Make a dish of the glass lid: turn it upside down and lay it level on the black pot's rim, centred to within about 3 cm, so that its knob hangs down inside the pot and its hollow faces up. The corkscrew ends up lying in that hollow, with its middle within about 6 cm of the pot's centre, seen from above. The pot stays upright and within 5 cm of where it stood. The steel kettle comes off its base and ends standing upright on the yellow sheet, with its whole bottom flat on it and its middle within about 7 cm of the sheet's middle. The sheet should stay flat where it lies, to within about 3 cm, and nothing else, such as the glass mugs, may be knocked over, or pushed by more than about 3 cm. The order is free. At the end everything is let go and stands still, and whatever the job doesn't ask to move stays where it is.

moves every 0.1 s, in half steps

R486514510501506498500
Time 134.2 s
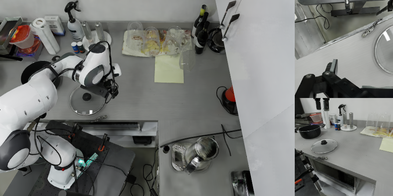C564 R448761384495599488409501542088e391657295

R470526519503512499500
R450544534505520498500
R436556544506526496500
R431562548506530496500
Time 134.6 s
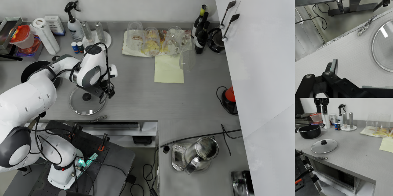C564 R442767388495599489413501550088e391656297

R428562549508530496500
R431562548508532496500
R433560547508532494500
R433560547508532494500
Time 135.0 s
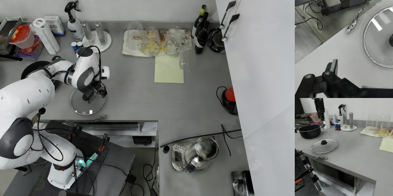C564 R432776394497600493421502562088e392656301

R431562548508532496500
R431562548508532496500
R431562548508532496500
R433564549507532498500
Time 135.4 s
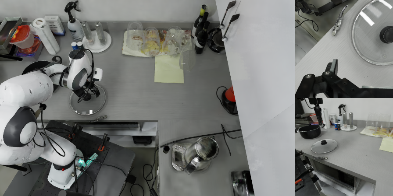C564 R422785401499600496431502572088e392655308

R433564549507530498500
R433566547504528499500
R435568548504528499500
R438566546503526499500
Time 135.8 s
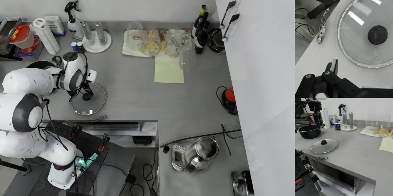C564 R412794407500600499441501581088e394656317

R455550539502520501500
R464542536502516501500
R473534537502512501500
R475530536501510498500
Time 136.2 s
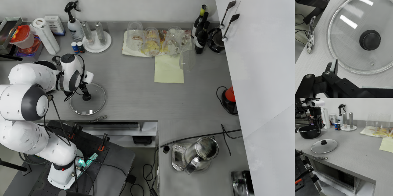C564 R407800410499600499447500585088e396656324

R476528534501508498500
R479524531501508498500
R482520528502508501500
R485516526502506501500
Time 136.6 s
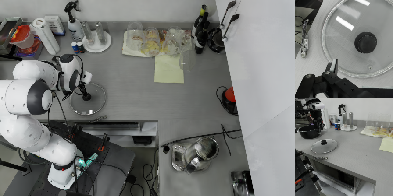C564 R404804413499600499450500587088e398658330

R485514525
R483514524501506498500
R484514522
R487510519
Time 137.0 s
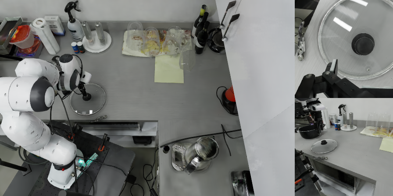C564 R402806414499600499452501588088e399658333

R492506518
R495502515
R497500514
R497498514
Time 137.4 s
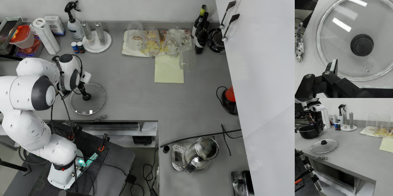C564 R402807415499600499452501588088e399659334

R495498513
R496500511
R496500507
R499502504
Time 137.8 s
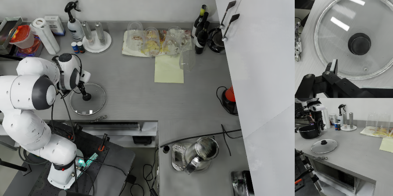C564 R401807416500600500453500588088e399659335

hold
hold
hold
hold
hold
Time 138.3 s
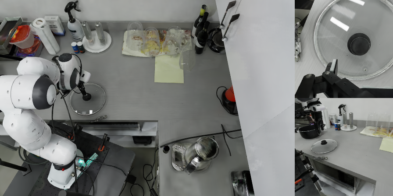C564 R401807416500600499453500588088e399659335

R500528500500500500478
R497558501500500500478
R498564499500500500481
R499574497499502502491
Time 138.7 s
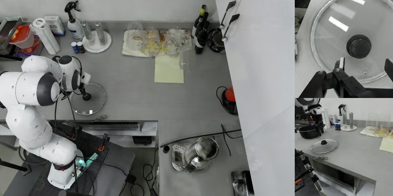C564 R401813416500600500452500588066e401661340

R501570498
R501562503
R501550504
R501540504
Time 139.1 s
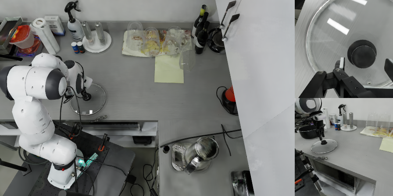C564 R400821416499600500453500588066e404665348

R502532505
R503526503
R505524504
R505522504
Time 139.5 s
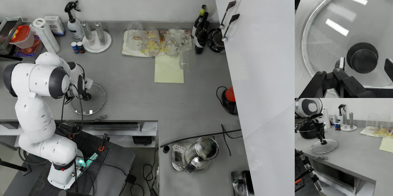C564 R400825416499600500453500588066e405667352

R506522502
R504520501
R504514501
R504508501
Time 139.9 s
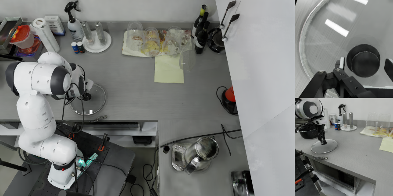C564 R400828416499600500453500588066e406669355

R506504502
R506500502
R504500501
hold
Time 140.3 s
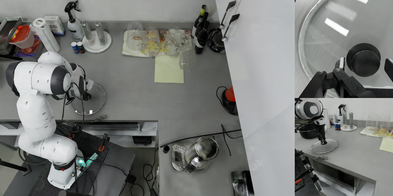C564 R401828417500600500453500588066e405669355

hold
hold
hold
R501500498500500500460
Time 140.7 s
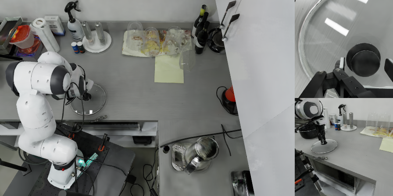C564 R401828417500600500453500588065e405669355

R501500498500500500460
R501500498500500500460
R500500500500500500460
R501500498500500500460
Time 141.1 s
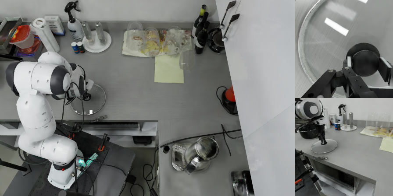C564 R401828417500600500453500588045e405669355

R501500498500500500460
R501500498500500500460
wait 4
R501484498
R501468498
R490426503500504500490
R480384510500510500490
